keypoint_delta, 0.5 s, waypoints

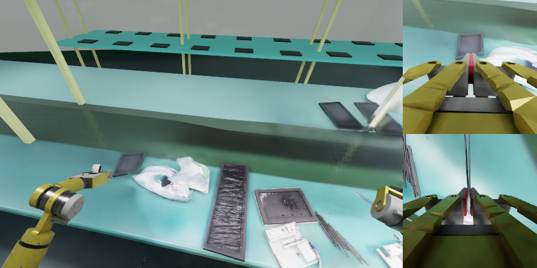R 786 723 346, 0 100 -1, 83 0 56, 4. L -425 668 497, -2 69 73, 100 1 1, 0. Base. Camera 838, 0 65 76, 100 0 0

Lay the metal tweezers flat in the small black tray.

R481455581540500530526492531 L500500500500500500500500500 B500500500
